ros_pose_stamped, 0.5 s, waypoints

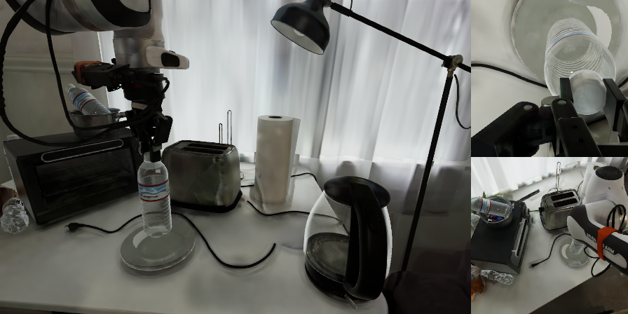R 443 18 240, 1 0 -100, 36 93 0, 28. Camera 47 -304 403, 90 30 -33, 32 -95 2
pose: {position: {x: 0.4431, y: 0.0176, z: 0.2401}, orientation: {x: 0.181, y: 0.984, z: 0.000, w: 0.005}}
gripper: {position: 0.0277}

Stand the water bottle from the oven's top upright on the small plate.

pose: {position: {x: 0.4414, y: 0.0179, z: 0.2263}, orientation: {x: 0.183, y: 0.983, z: -0.002, w: 0.000}}
gripper: {position: 0.0003}
